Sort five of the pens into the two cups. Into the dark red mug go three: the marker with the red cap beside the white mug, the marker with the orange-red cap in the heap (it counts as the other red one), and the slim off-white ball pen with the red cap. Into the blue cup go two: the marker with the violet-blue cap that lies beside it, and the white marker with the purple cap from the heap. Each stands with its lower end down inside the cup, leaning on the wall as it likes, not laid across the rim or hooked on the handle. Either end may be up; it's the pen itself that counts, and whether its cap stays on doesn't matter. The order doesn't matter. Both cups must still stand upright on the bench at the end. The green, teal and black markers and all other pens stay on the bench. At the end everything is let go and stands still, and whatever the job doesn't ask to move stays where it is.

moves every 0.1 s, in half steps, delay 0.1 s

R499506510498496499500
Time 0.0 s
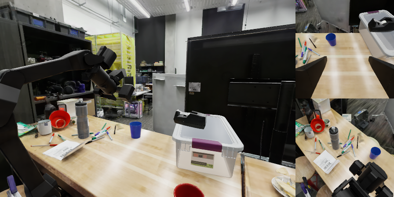C511 R467532406538567564585502448086

R497522541494486498500
R493546582490470497500
R482568616487456496500
R469594637485446495500
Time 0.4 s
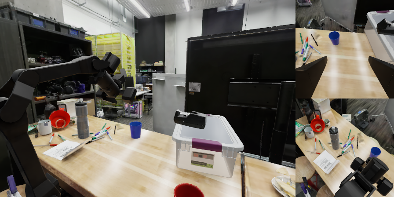C511 R466539417530570565592498460086

R451618648483440495500
R437636648485434493500
R420648634487434494500
R411654617491436495500
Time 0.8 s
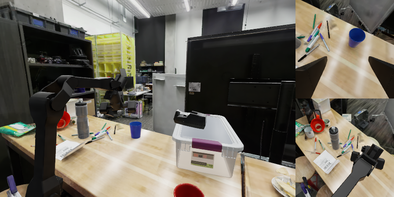C511 R453569448500577563599493509086

R410648593492442498500
R417628570494448498500
R436600545497462497500
R457560524501476498500
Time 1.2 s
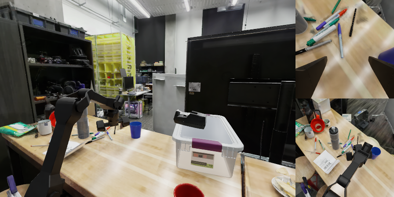C511 R438594461480580556591494540086

R484524510500492500500
R497502503
hold
hold
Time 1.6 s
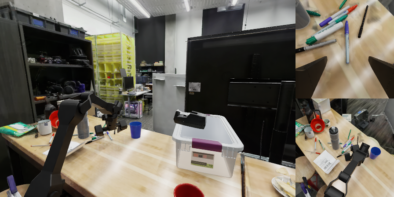C511 R434600463477580555588494546086

hold
hold
R498506508500498500460
R498516514500498500460
R494522519501498498460
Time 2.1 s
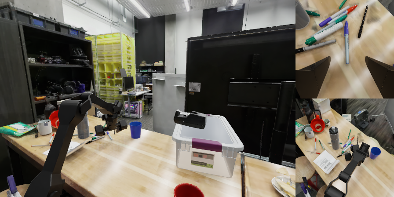C511 R434600464477580555588494546061

R494520513500500500480
R493518515
R495520515
R495524517
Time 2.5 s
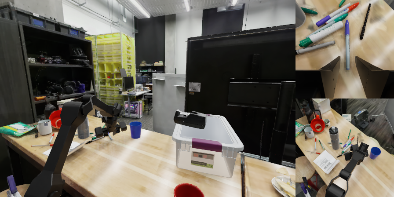C511 R433605466477580555588494547030

R493524515
R495512509
R499504504
hold
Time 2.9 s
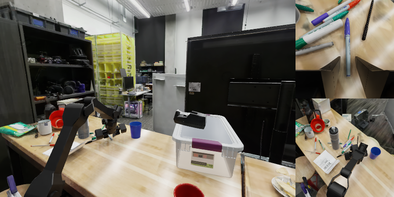C511 R432608469476580555588494547030

R500500500500500500470
R500502500500500500470
R500502500500500500485
R500500500500500500494
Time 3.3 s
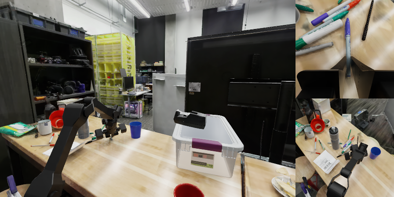C511 R432608469476580555588494547007

R500502500500500500494
R500500500500500500494
R502490492
R504482487
R507476483
R507474483
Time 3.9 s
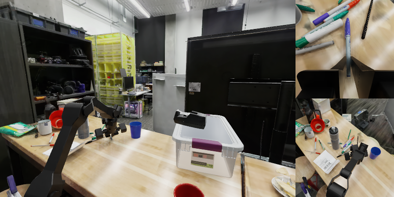C511 R433605467477580555588494547007

R505474483
R505474485
R507474483
R507478485
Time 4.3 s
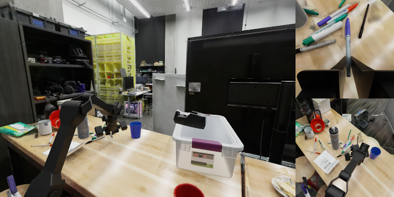C511 R434601464477580555588494547007

R502486492
R501496498
hold
hold
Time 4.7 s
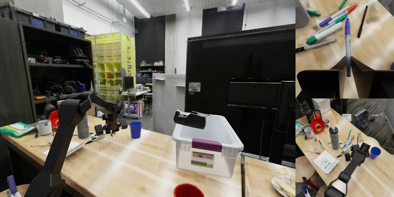C511 R435599463477580555588494547007

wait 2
R504496501501498496494
R520484504504494487494
R539468508508492473494
R558454510510488463494
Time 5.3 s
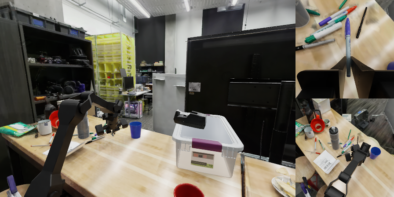C511 R437597463479581555586488549007

R571442508511484453494
R582432505511482447494
R586428500507482444494
R586424494505484443494
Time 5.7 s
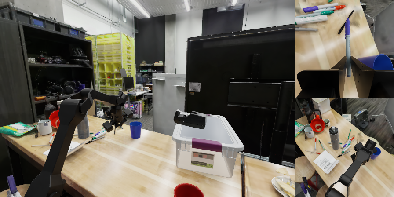C511 R452586465498580559571459558007

R581424488502484446494
R574430486499488449494
R562438484497490457494
R547454485496492467494
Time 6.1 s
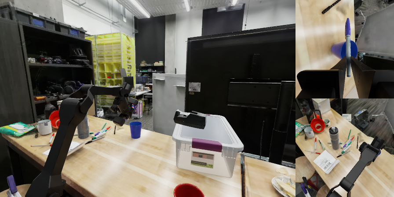C511 R470571462522576561542436565007

R528470490498494480494
R510488495499498491494
R500496500
hold
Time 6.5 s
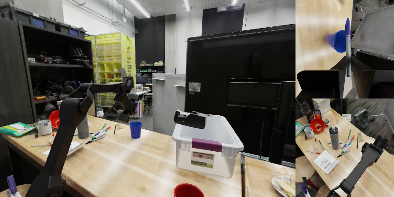C511 R473567461526575560534434567007

hold
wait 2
R504498499499500497494
R510490501495494488494
R519488500491488476494
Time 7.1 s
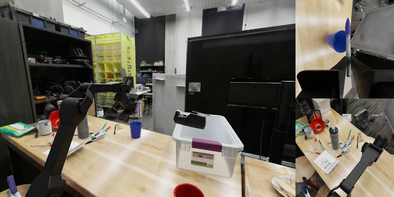C511 R473567461527575560533434567007

R527484500486484464494
R532478500482482457494
R535474496477480453494
R533470496475480452494
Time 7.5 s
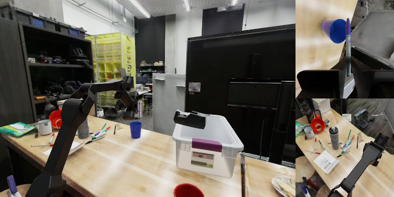C511 R479563461538573557508436577007

R532470493475480454494
R530472493474482456494
R525478493476484463494
R518484495479488472494
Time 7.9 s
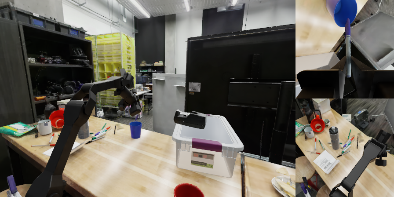C511 R486556459553568550476455586007

R512490495488494484494
R505496497495498494494
hold
hold
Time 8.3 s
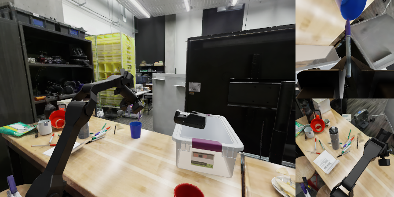C511 R488555459556567549470461587007

hold
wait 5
R499512504
R495524509
R498520508
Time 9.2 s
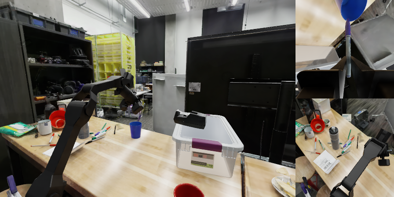C511 R488557459555568549470462587007

R496514507
R493518508
R493526508
R491524510
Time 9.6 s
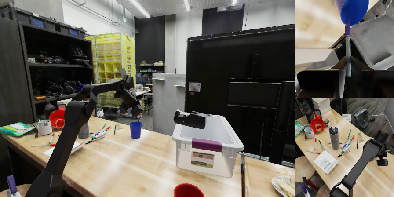C511 R486561461555568549470462587007

R491526508
R494518506
R493522508
R493522510
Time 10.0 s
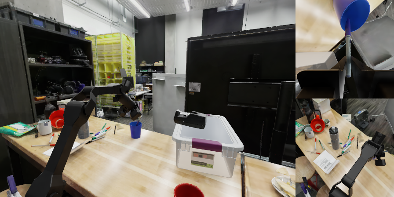C511 R485566462555568549470462587007

R493526508
R491526510
R491526510
R494522506
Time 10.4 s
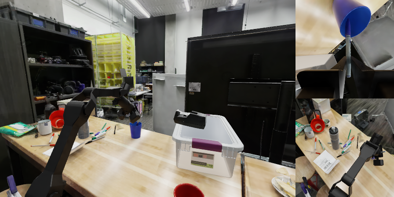C511 R483571464556567549470462587007

R494522506
R493522508
R493528510
R493528510
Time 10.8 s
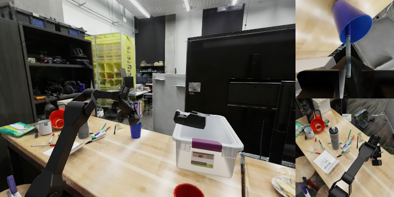C511 R481576466556567549470462587007

R493526508
R494520506
R495510503
hold
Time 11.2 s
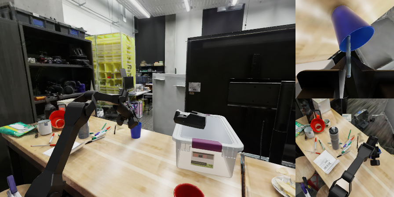C511 R480580467556567549470462587007

R502500501500500500517
R500500500500500500517
R500498500501502498515
hold
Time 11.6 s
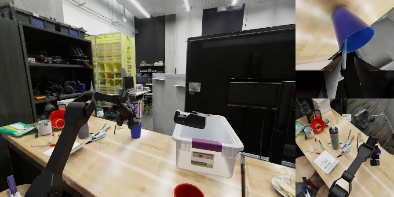C511 R480581467556567548470462588023

hold
hold
hold
R495490496
R490480493
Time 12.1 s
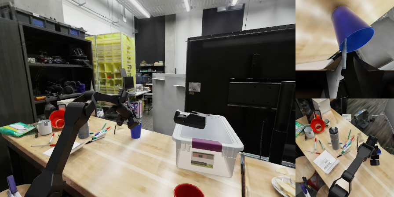C511 R480580467556567548470462588023

R489474488
R489472488
R490478491
R492478491500500500517
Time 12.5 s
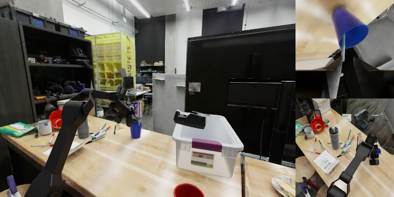C511 R478575465556567548470462588023

R488478490499500502517
R490474491500500500507
R495484494
R499496497
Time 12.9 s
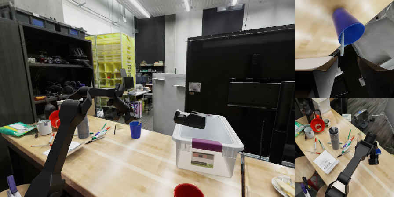C511 R476571464556567548470462588040

hold
hold
hold
hold
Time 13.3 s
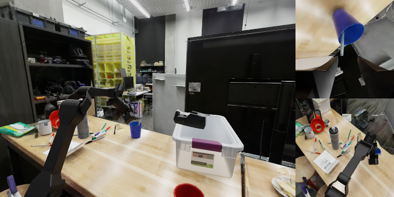C511 R476571464556567548470462588040

R499500502502500501500
R497502503505504506500
R494502506510508509500
R488504511515512513500
R486508512517516518500
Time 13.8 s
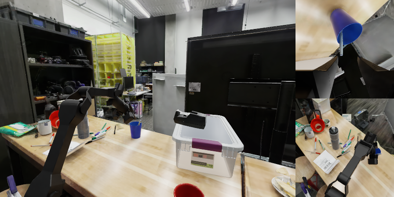C511 R475571464556567549475457587040

R483510515521518521500
R482508517524522524500
R482508517527524527500
R479510521528526530500
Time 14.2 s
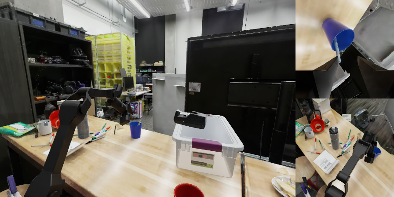C511 R471573467553567551495442582040

R477510520528526532500
R477510520528526532500
R477510520528528532500
R475512519525528533500
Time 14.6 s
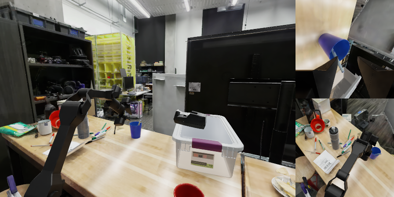C511 R467575471550568554523430567040

R475512519525526533500
R476510517524524531500
R480510517523522528500
R483508514519522525500
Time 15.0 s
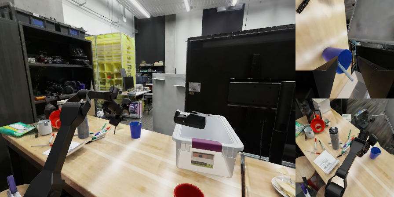C511 R462577475546568557549427548040

R484508512516518522500
R486506510513514519500
R489504507510510514500
R494504505506506508500
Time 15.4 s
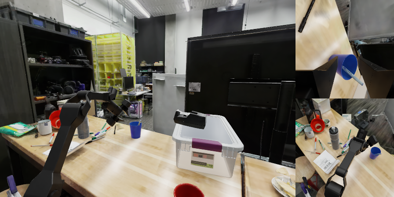C511 R458578477544568558565431532040

R497504503
hold
hold
hold
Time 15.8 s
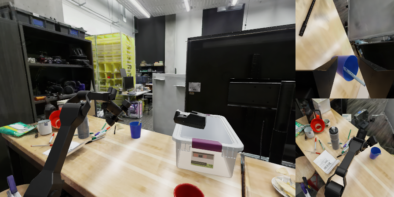C511 R458578478544568559566431531040

hold
R499500502501502503500
R491504508506504508500
R482510517510508514500
R473514525515512519500
R467516532519514525500
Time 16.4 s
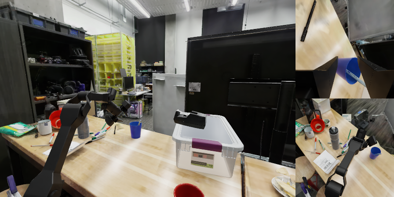C511 R456580480542568560571434525040

R461520538523516533500
R453524542524518537500
R447524542525520539500
R442526543526520544500
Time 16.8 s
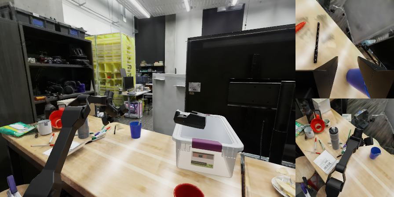C511 R447584488535567566586449506040

R441528542525520546500
R439528541525520548500
R439528540523520547500
R441528534519518546500
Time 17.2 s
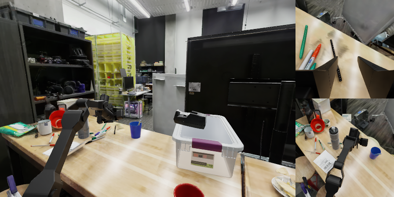C511 R435590496526564572596478485040

R442526530518516543500
R447522527515514538500
R455520522512512535500
R464514516509510530500
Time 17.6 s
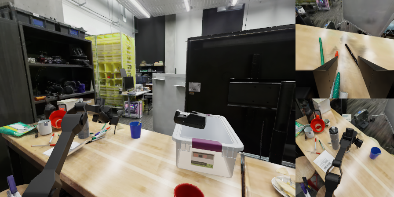C511 R424595502518561577596507472040

R473510512508508521500
R485508508505504512500
R492502504503502505500
hold
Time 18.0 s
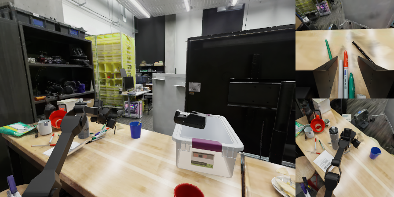C511 R419597504514560579592521468040

hold
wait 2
R499512504500500500482
R498524506498500499482
R499530508498500499494
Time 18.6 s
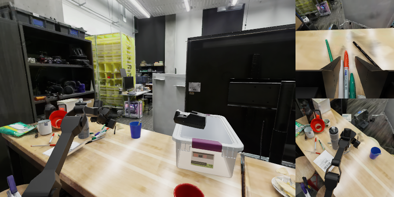C511 R419599505514560579592521468015

R498524506498500499507
R498522508
R499524508
R497524510
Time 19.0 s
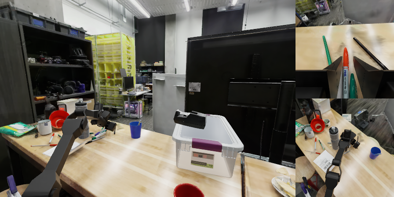C511 R419604506514561578592520467022

R498524508
R498510506
hold
R502502501500502500496
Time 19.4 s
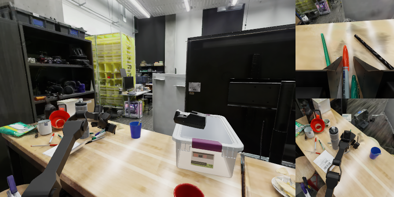C511 R419607507514560579592520468022

hold
hold
hold
hold
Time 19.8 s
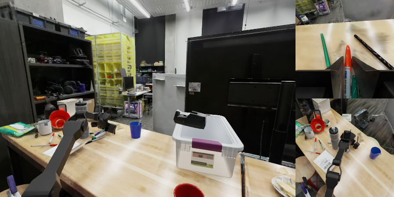C511 R419607507515560579592520467017

hold
hold
R500498500498500499482
R502500501498500499482
R499500502500500500491
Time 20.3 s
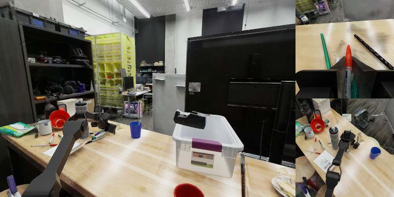C511 R419607507515560579592520467009

R499500502500500500491
R500500500498500499491
R501488496
R501478492
R503472490
R502468492
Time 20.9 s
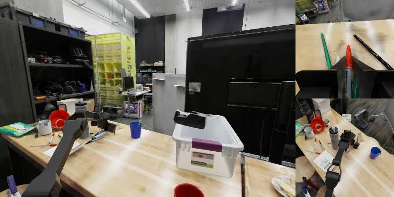C511 R419605506515561578592520467009

R503468490
R503468490
R501472492
R501484496
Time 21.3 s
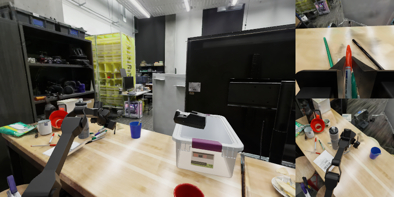C511 R419599504515561578592520467009

R501494498
hold
hold
hold
